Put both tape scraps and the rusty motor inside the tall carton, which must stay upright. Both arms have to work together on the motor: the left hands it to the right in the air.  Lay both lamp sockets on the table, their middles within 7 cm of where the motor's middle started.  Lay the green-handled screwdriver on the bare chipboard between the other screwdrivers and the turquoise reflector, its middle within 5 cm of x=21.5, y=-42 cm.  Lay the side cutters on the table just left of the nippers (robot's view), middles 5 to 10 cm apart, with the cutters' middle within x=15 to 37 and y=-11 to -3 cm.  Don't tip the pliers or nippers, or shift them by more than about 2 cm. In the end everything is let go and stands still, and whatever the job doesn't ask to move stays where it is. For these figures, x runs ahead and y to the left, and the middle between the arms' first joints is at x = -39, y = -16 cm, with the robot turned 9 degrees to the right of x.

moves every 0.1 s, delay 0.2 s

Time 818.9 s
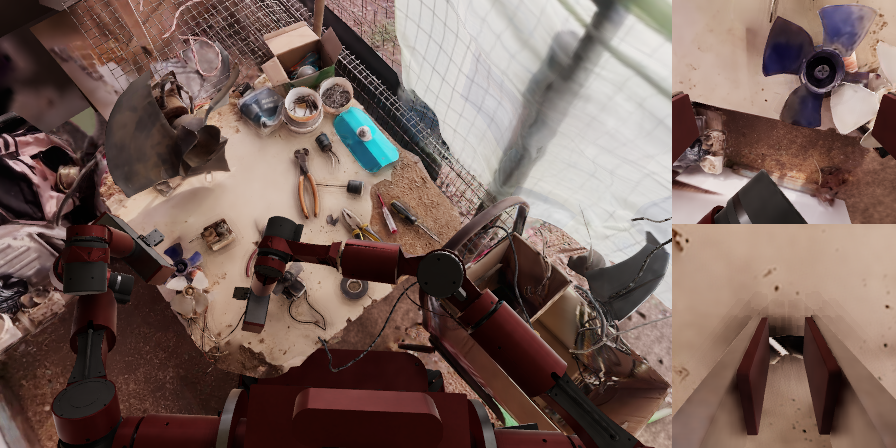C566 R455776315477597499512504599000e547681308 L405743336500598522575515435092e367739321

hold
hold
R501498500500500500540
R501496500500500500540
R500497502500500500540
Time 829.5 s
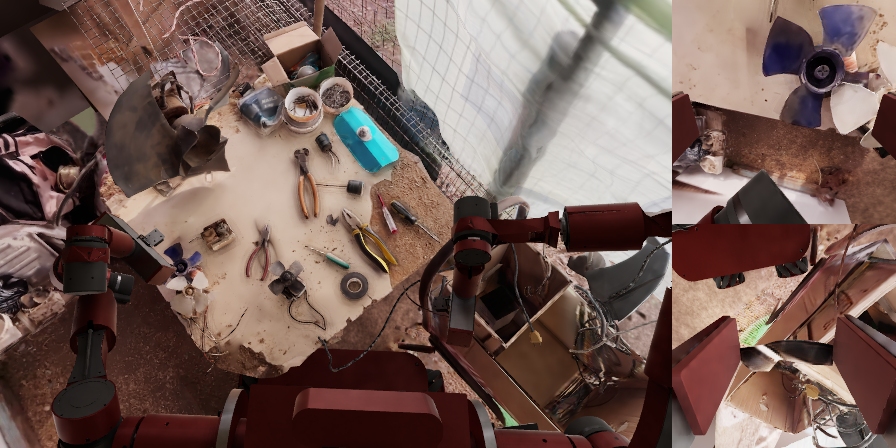C566 R575744303520597488523507597049e631640311 L405743336500598522575515435092e367739321

R554500540514500496500
R553502541512498499500
R551507542507497504500
R549512541502496508500
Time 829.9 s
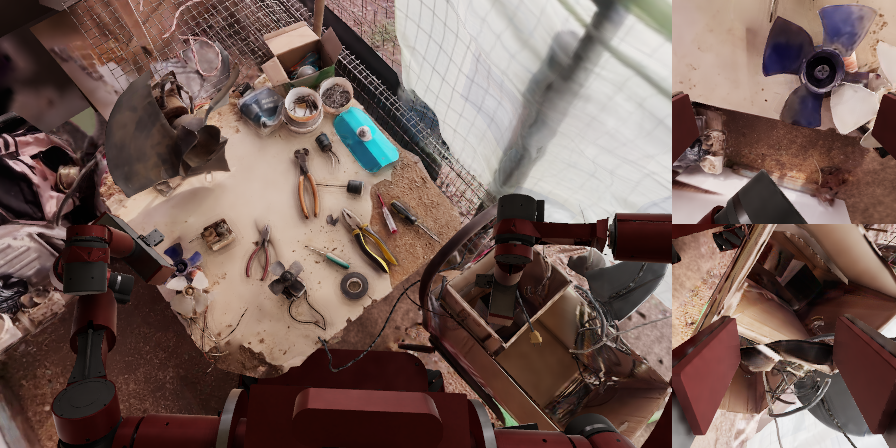C566 R600744320528596509522485596048e647637301 L405743336500598522575515435092e367739321

R545522540497493514500
R542531539493492520500
R531546532491493520500
R519557524490494517500
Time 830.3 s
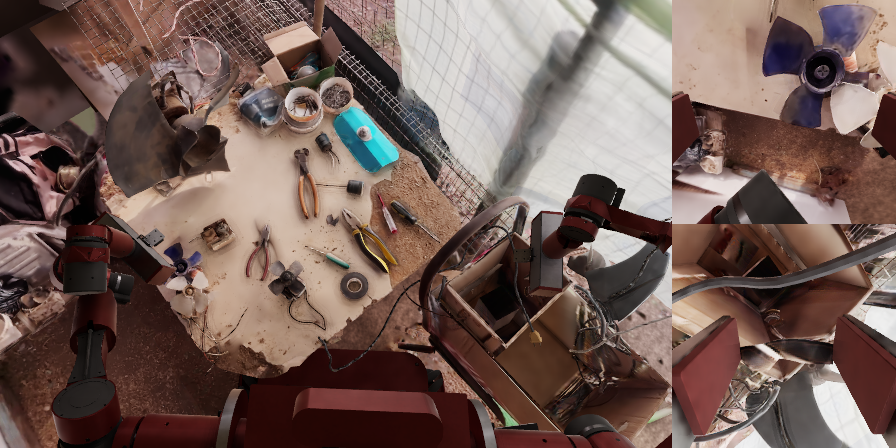C566 R621755339503600508511492599048e673653293 L405743336500598522575515435092e367739321

R503564509492497511500
R490566499495499507500
R481563487497500505500
R476559479499502504500
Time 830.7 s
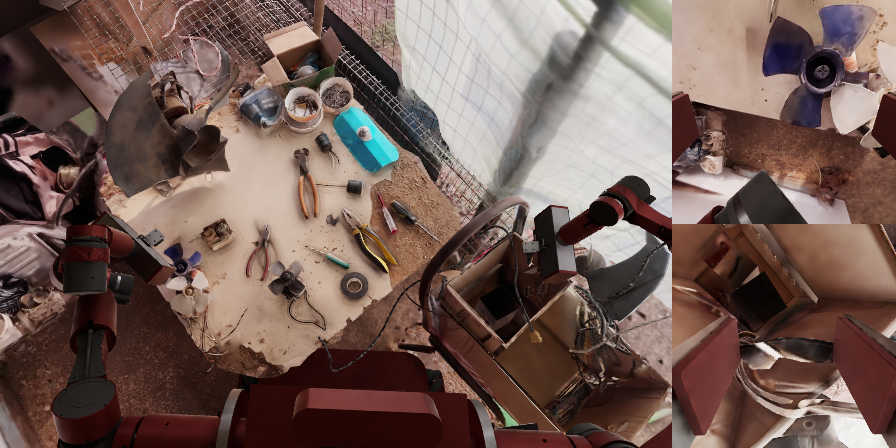C566 R622778343487599499506502600048e681671294 L405743336500598522575515435092e367739321

R477558474498505502500
R480558473497509502500
R489553478494513500500
R497550482492516498500
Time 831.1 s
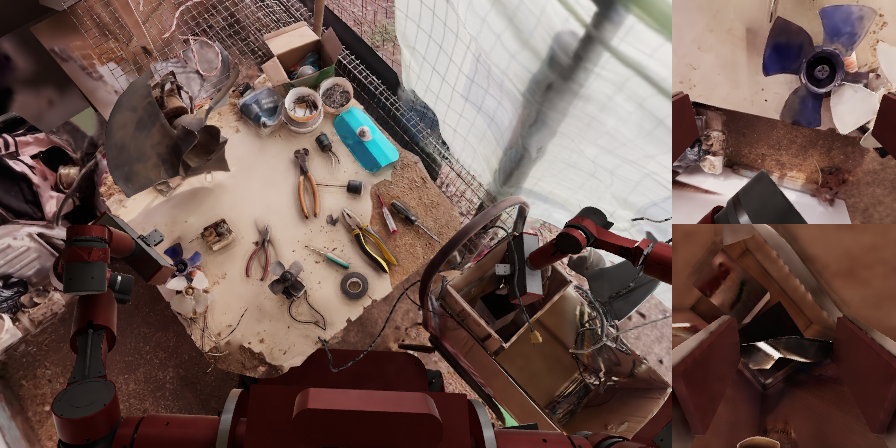C566 R612803334482598498516505599048e678683302 L405743336500598522575515435092e367739321

R501538488493513498500
R503528491494510498500
R500500500500500500500
R500500500500500500500
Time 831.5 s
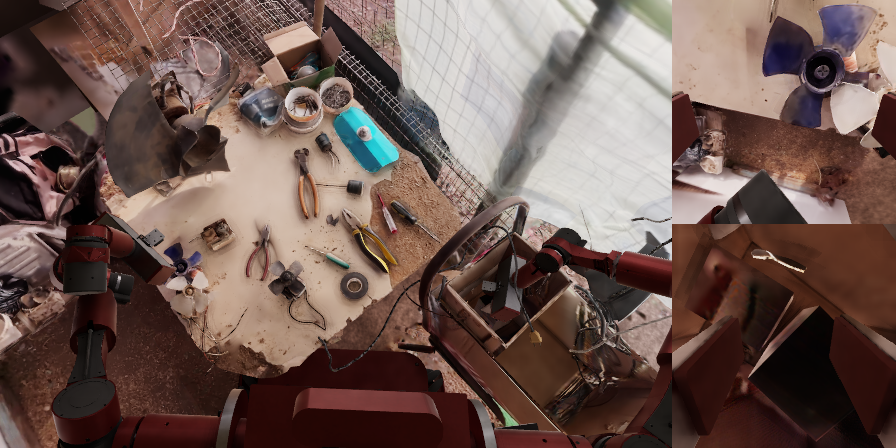C566 R612820329484598491535514592046e674693307 L405743336500598522575515435092e367739321

R501507498498503499500
R501504497
hold
hold
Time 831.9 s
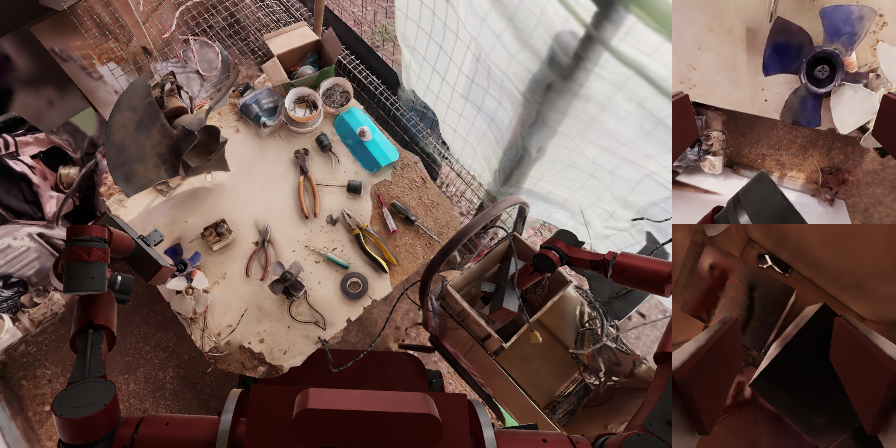C566 R612821328484598490536515592046e674694307 L405743336500598522575515435092e367739321

hold
R498491502503496501514
R497482504505492502500
R499466509506487502489
R501452515508483502486
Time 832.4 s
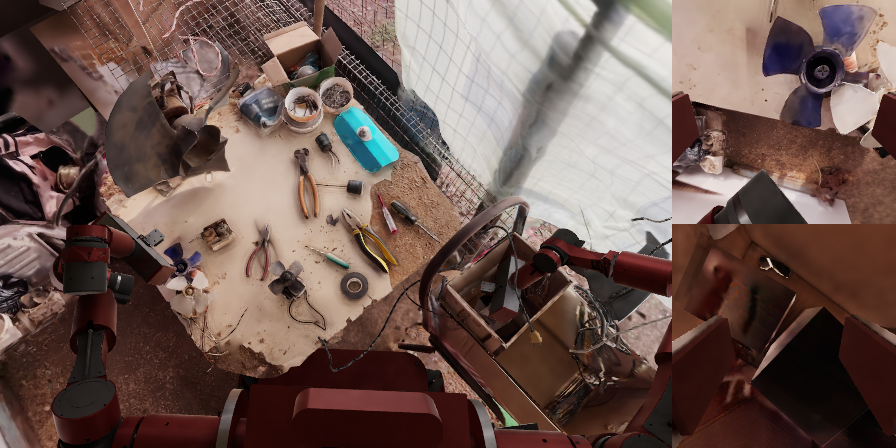C566 R611817329483598493530512595060e675690306 L405743336500598522575515435092e367739321

R510443522507486501500
R519442526504490499500
R523440525502495497500
R526440523501499496500
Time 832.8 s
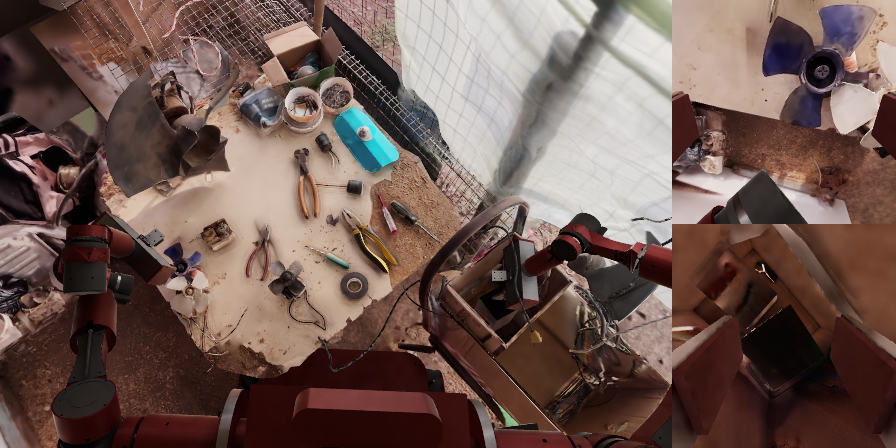C566 R617791338485599498507503600047e679676298 L405743336500598522575515435092e367739321

R519437514502499495500
R511433507504500495500
R494432503508500491500
R480434498511500486500
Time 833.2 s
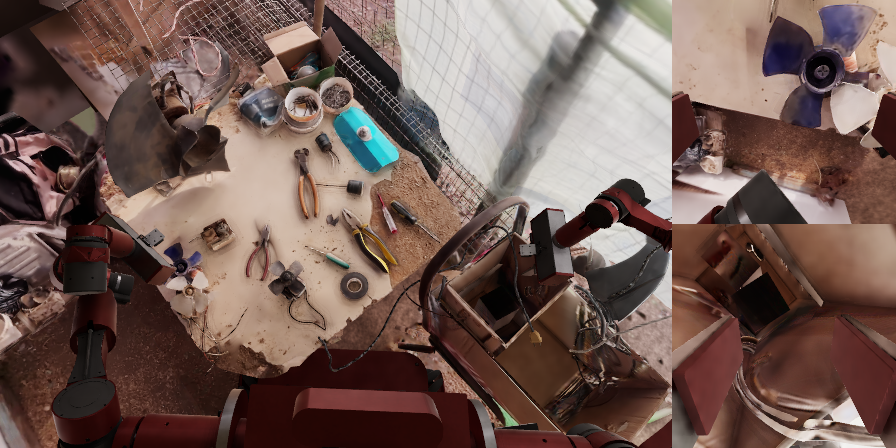C566 R624767343491600501506500600047e678662293 L405743336500598522575515435092e367739321

R466442497513499482500
R456447499514499480500
R444459502511499483500
R437471505509499485500
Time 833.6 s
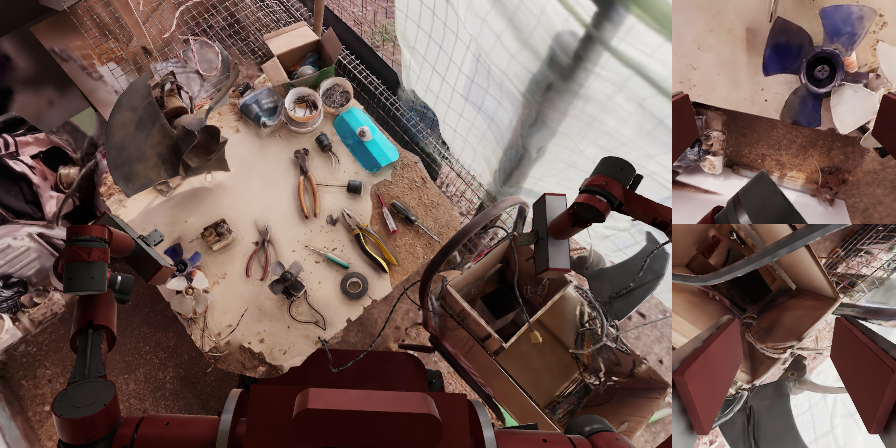C566 R611742342516597517506482598047e661643295 L405743336500598522575515435092e367739321

R433487511504499492500
R431499516501500499500
R434511519498501506500
R433518520495501510500
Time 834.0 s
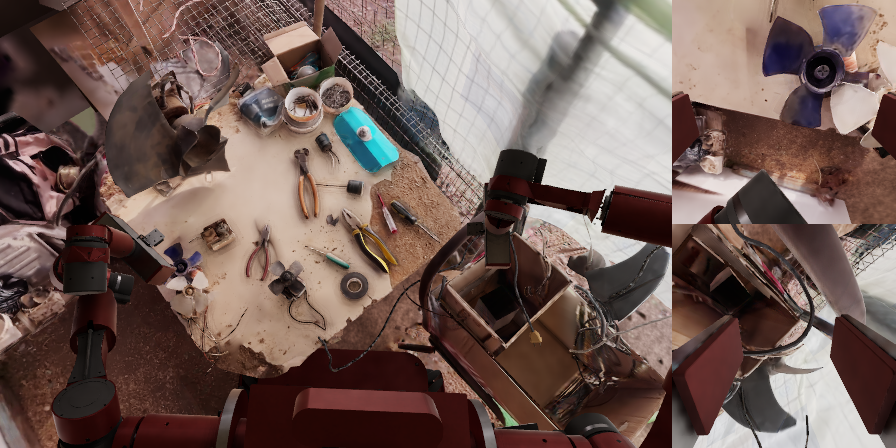C566 R584734348529593524504474596047e630634306 L405743336500598522575515435092e367739321

R436523521493503512500
R437526520493503513500
R438526518493503513500
R436527517493504513500
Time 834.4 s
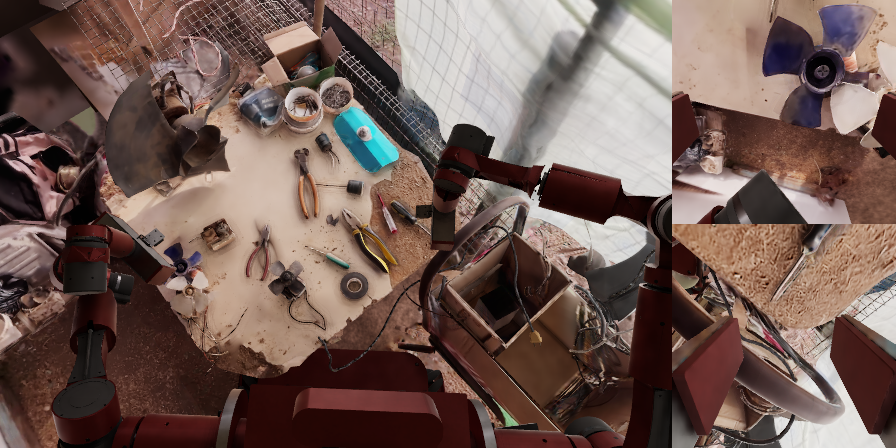C566 R553744360510598515512484598047e613648319 L405743336500598522575515435092e367739321

R436525515494505512500
R435523513495506510500
R435523511496507508500
R434523510497507507500
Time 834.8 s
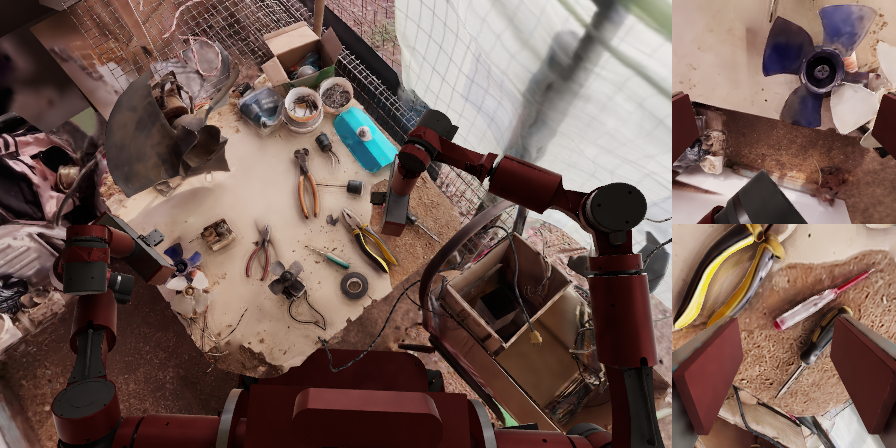C566 R529753367495600508521493598047e599663325 L405743336500598522575515435092e367739321

R445524510498505505500
R453526507498504504500
R470523506499502502500
R485519505
